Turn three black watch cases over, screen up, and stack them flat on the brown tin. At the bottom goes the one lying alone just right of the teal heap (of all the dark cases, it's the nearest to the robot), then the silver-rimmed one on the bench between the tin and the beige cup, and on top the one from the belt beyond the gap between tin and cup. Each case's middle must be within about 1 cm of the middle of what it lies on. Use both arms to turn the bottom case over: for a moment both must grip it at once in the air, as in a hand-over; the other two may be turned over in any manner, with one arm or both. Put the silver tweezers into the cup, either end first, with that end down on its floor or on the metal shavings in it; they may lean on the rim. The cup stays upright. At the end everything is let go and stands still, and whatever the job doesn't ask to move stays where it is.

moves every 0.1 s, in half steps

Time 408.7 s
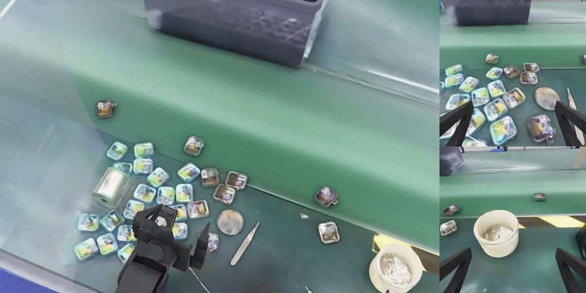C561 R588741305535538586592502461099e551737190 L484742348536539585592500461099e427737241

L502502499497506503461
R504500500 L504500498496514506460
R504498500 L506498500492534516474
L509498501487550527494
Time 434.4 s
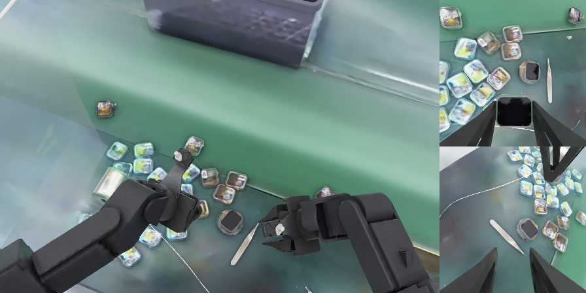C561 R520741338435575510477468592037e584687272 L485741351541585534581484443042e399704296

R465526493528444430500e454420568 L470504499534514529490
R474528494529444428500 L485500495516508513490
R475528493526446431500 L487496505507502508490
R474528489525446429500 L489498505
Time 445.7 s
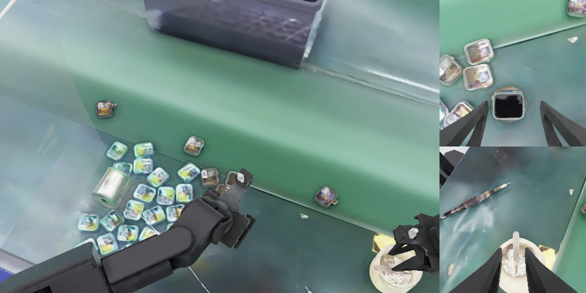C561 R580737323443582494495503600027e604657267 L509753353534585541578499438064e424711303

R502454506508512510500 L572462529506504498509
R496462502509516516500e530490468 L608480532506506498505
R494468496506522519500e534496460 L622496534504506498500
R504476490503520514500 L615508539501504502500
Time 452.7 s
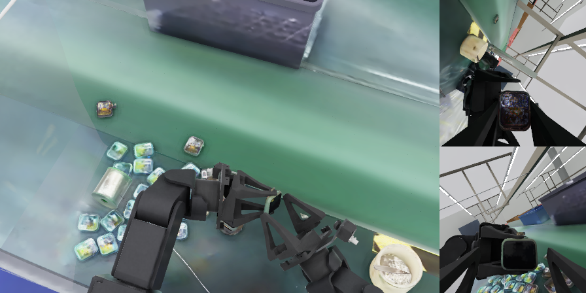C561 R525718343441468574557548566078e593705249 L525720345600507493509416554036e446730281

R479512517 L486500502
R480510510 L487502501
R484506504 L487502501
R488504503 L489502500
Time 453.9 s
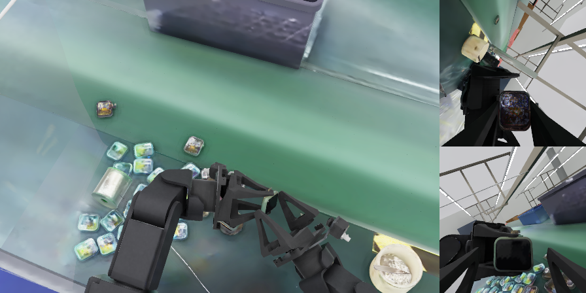C561 R522719345441468574557549566078e591707250 L524720345600507494510416553036e445730281

hold
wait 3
R503496501500500500460
R503492503500500500460
R505492502500502500467
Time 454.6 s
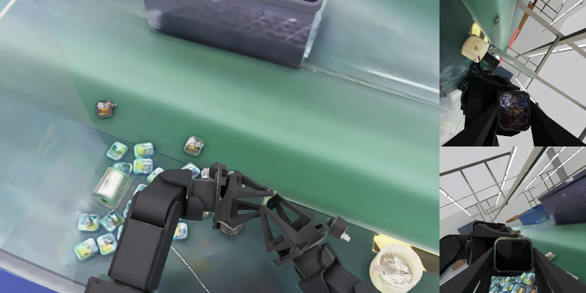C561 R522719345441468574557549566043e590707250 L524720345600508494510416553036e445730281

R503492501500500500488
R504494500500500500490
R504494500502500499490
R504494500501500502490
R504494500
R504494500
R504494500
R503494501
R503494501
R503496501
hold
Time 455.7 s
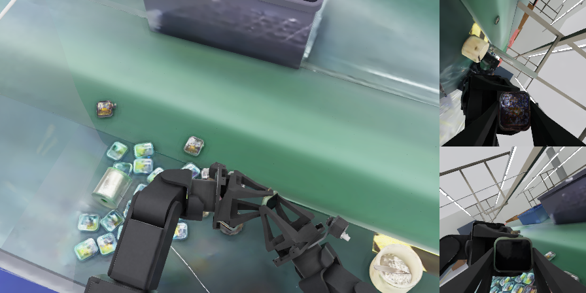C561 R522719345441468575557549566042e590707250 L524720345600508494510416553036e445730281

hold
L501500502500500500523
L499500503500500500523
L493502505500500500517
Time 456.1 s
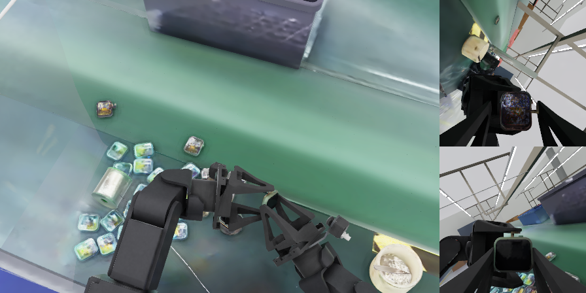C561 R522719345442468575557549566042e591707250 L524720345600508494510416553055e445730281

L489504509
R497504499498498490490 L464504523500490500500
R496508500495496483490 L442504537500482500500
R494522496488488460490 L403500555500470500500e455504486
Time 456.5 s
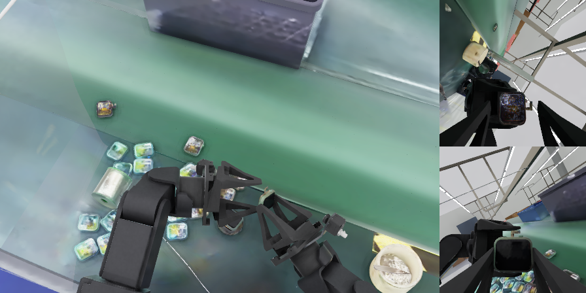C561 R520720346438475574559547565042e592705251 L516720349600507502505416554056e442730280

R498538494479482439490 L378492567500462500500e452504483
R503546490478480431490 L372484567503458501500
R495546489478478429490 L384480560502458499500
R487550488478476429490 L421482539501468497500
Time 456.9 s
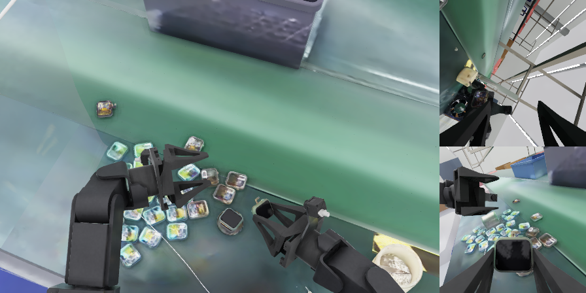C561 R519730344427522564568528568042e597695255 L494719362595508529491416554056e436731277

R489548489478476429490e501454539 L444486527501476497500
R490554496475478428490e483460548 L475490512502488499500
R481552501477480434490 L493494503
R458544508483478442490
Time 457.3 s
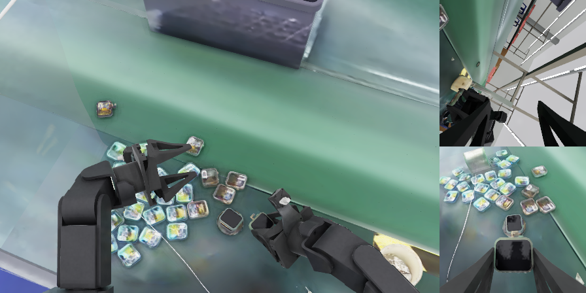C561 R519741343441566546566508575042e595686264 L488717365593508537487416552056e435732276

R463544515484482450490
R481542516490492470490
R492532523498498486490
R500528517499502492490
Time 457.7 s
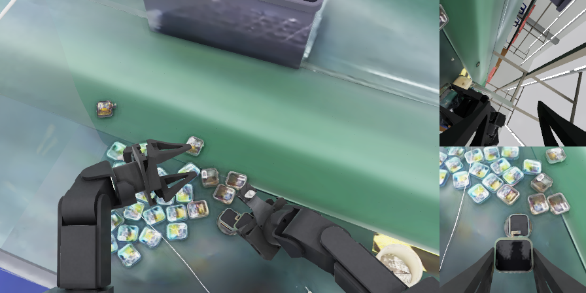C561 R513747345450578538562502578042e587683273 L488717365593508537487416552056e435732276

R499524513500502494490
R497514508
R498512501
R500512500
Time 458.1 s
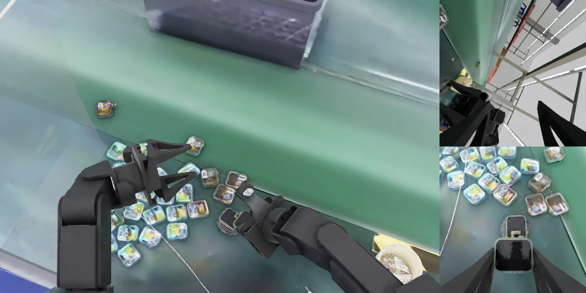C561 R513748346451578539563501578042e585683274 L488717365593508537487416552056e435732276

R500512500
R500512500
R500512500
R500508500
hold
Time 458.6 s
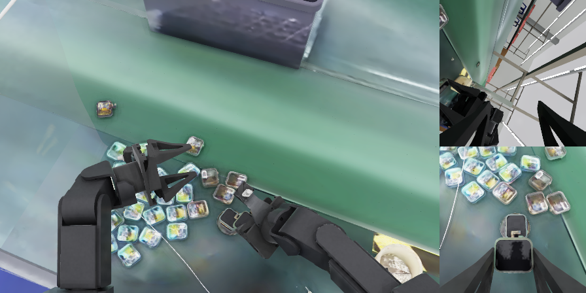C561 R513749346452579538562500578042e584683274 L488717365593508537486416552056e435732276

hold
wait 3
R490508508
R483514516
R473524524
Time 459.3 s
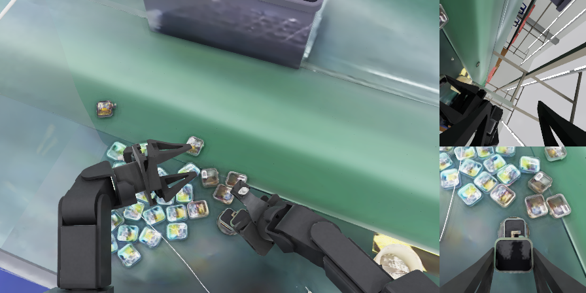C561 R511750349452579539562500578042e581684276 L488717365593508537486416552056e435732276

R472532527
R484534524
R493532516
R502524504
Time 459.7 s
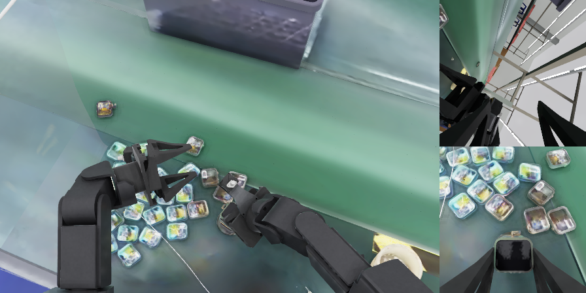C561 R507754354452579539562499578042e574684280 L488717365593508537486416552056e435732276

R505518496
R501512491
R499512492
R499512492
R499512492
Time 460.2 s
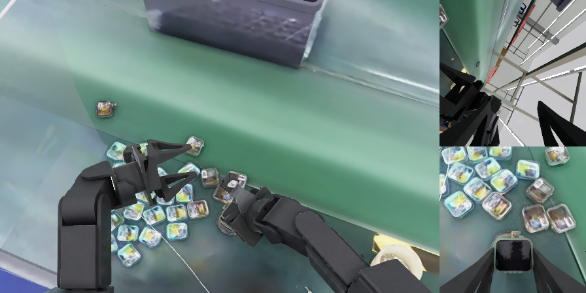C561 R507755354452579539563499578042e573684280 L488717365593508537486416552056e435732276

R500508494
R501504497
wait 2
R502504499
R502508499
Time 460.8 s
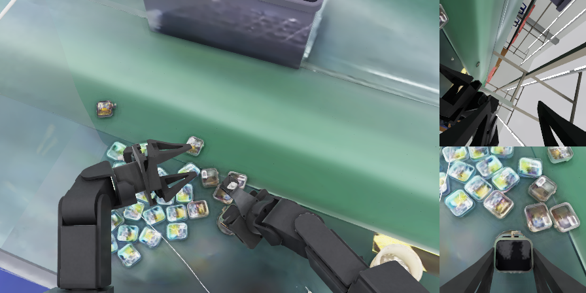C561 R507756353452579539562500578042e573685280 L488717365593508537486416552056e435732276

R502510499498500501522
R499508498498500501522
R496500502500500500516
R491494499
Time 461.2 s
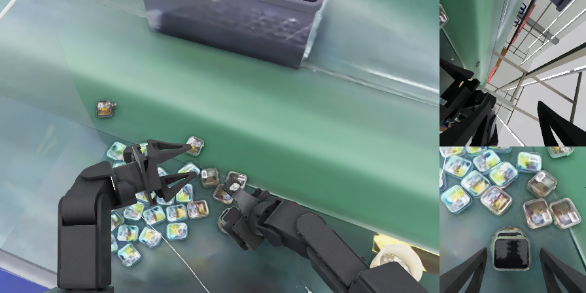C561 R508757353452579538563500578062e573685279 L488717365593508537486416552056e435732276

R493474499
R491452499
R502434484
R518422475
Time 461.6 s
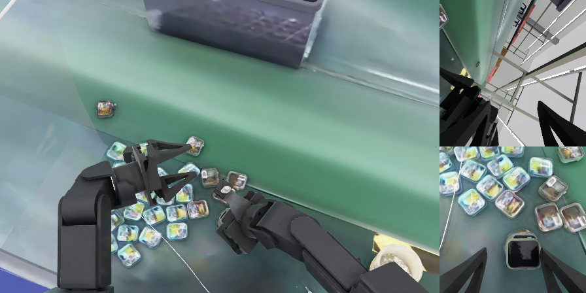C561 R505753349453580536561501579062e576685278 L488717365593508537486416552056e435732276

R544436460504502505500
R548456448
R530472451
R516480461e539512464
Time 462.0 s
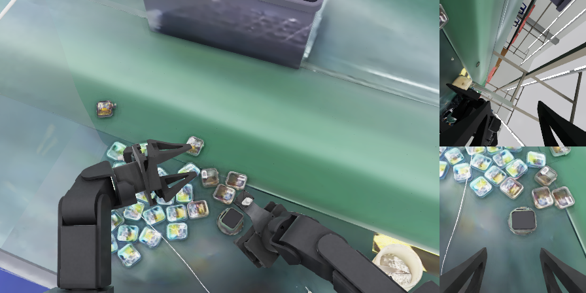C561 R513747341453580537562500578062e588683271 L488717365593508537486416552056e435732276

R502488480e520514479
R501490491
R507488501
R508488503
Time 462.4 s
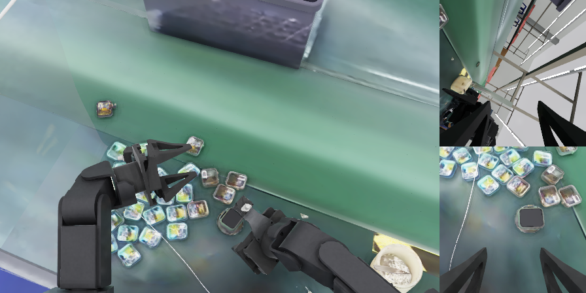C561 R512747338451579537561501579062e589685269 L488717365593508537486416552056e435732276

R510490503
R510490503
R510492503
R505496502
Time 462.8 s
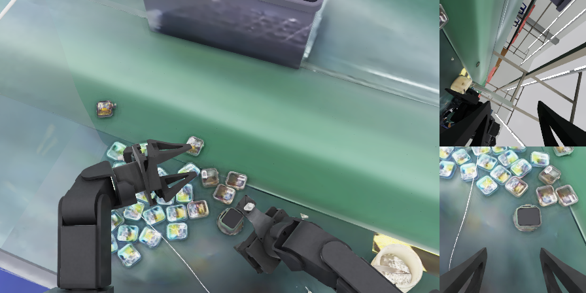C561 R514746339451579537562501579062e590685269 L488717365593508537486416552056e435732276

R501496502
R501496502
hold
hold
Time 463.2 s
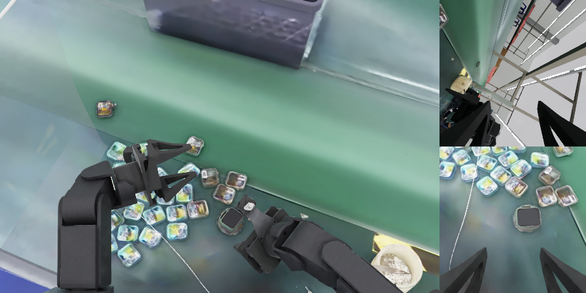C561 R513746339451579537562501579062e590685269 L488717365593508537486416552056e435732276

hold
hold
hold
hold
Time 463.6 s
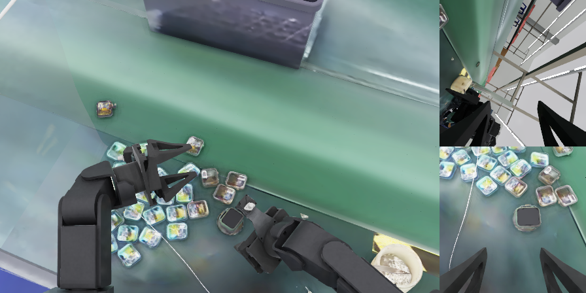C561 R514746339451579537562501579062e590685269 L488717365593508537486416552056e435732276

hold
hold
hold
hold
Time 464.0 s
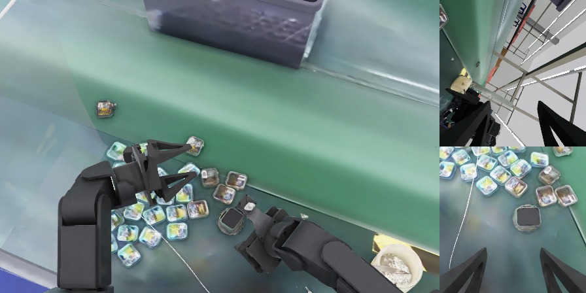C561 R514746339451579537562501579062e590685269 L488717365593508537486416552056e435732276

done
